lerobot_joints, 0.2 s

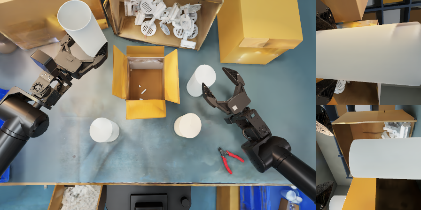R joints -36 -68 77 -94 118 42 -3, 529 -223 228, 79 61 5, -61 80 0, 92. L joints -34 54 -43 -96 58 3 -2, 649 180 270, 84 -53 -11, -53 -85 0, 88. Camera 308 1 871, 16 -5 -99, 0 -100 5
{"right_j1.pos": -35.8, "right_j2.pos": -68.1, "right_j3.pos": 77.0, "right_j4.pos": -93.7, "right_j5.pos": 117.5, "right_j6.pos": 42.4, "right_j7.pos": -3.5, "right_grip.pos": 100, "left_j1.pos": -33.7, "left_j2.pos": 53.7, "left_j3.pos": -43.2, "left_j4.pos": -95.9, "left_j5.pos": 58.3, "left_j6.pos": 2.9, "left_j7.pos": -2.2, "left_grip.pos": 96}

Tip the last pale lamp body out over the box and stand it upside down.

{"right_j1.pos": -35.8, "right_j2.pos": -68.1, "right_j3.pos": 77.0, "right_j4.pos": -93.7, "right_j5.pos": 117.5, "right_j6.pos": 42.4, "right_j7.pos": -3.5, "right_grip.pos": 100, "left_j1.pos": -36.3, "left_j2.pos": 51.3, "left_j3.pos": -43.4, "left_j4.pos": -95.5, "left_j5.pos": 57.9, "left_j6.pos": 5.7, "left_j7.pos": -1.3, "left_grip.pos": 84}
